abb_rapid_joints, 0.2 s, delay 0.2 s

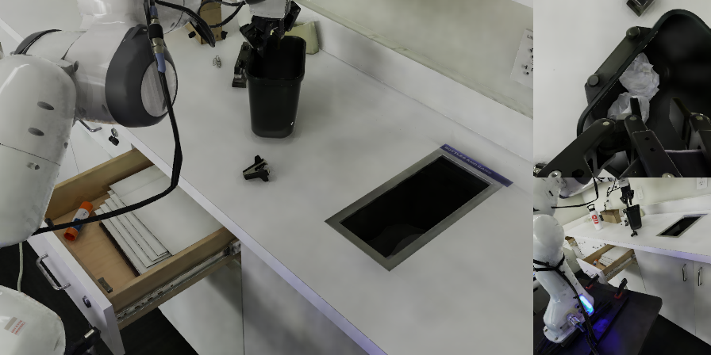R joints 13 51 -10 -53 20 119 109, 838 146 199, 26 22 -94, 92 -36 17, 33. Camera -142 -492 849, 63 41 -66, 55 -84 0
MoveAbsJ [12.5,51.2,-10.1,-52.6,20.4,118.8,108.6], vmax, fine, tool0;
g_MoveTo 33.3;

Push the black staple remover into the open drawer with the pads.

MoveAbsJ [13.9,43.2,-10.7,-60.4,13.8,112.9,90.7], vmax, fine, tool0;
g_MoveTo 39.6;
